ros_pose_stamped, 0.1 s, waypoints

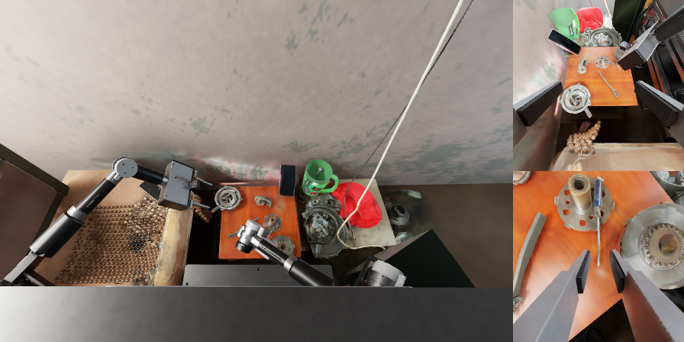R 397 -31 45, 33 -26 -91, -61 -80 1, 21. L 496 188 266, 1 -71 -70, -100 -1 0, 82. Base. Camera 146 0 1011, 52 1 -85, 0 -100 -1
right_pose: {position: {x: 0.3966, y: -0.0313, z: 0.0450}, orientation: {x: 0.926, y: -0.311, z: 0.200, w: 0.074}}
right_gripper: {position: 0.0206}
left_pose: {position: {x: 0.4958, y: 0.1883, z: 0.2661}, orientation: {x: 0.656, y: -0.649, z: 0.275, w: 0.270}}
left_gripper: {position: 0.0818}
base: {forward: 0.0000, left: 0.0000, turn_left: 0.000}

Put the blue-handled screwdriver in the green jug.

right_pose: {position: {x: 0.3966, y: -0.0312, z: 0.0430}, orientation: {x: 0.928, y: -0.306, z: 0.200, w: 0.070}}
right_gripper: {position: 0.0215}
left_pose: {position: {x: 0.4957, y: 0.1884, z: 0.2653}, orientation: {x: 0.657, y: -0.648, z: 0.274, w: 0.269}}
base: {forward: 0.0000, left: 0.0000, turn_left: -0.001}
